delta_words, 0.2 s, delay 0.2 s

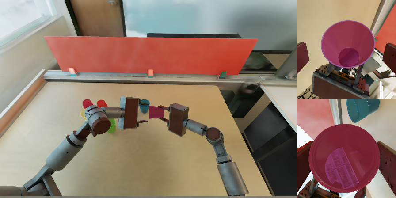R 71 641 495, -71 30 64, -1 90 -43, 61. L -16 617 474, 69 57 44, 8 -67 74, 84. Base. Camera 812, 0 73 68, 100 0 0

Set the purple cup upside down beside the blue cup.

R right 12 down 12 away 34 tipaway 9 ccw 9 tipright 20 close 41 L left 66 down 16 near 16 tipaway 11 cw 12 tipleft 21 B500500499
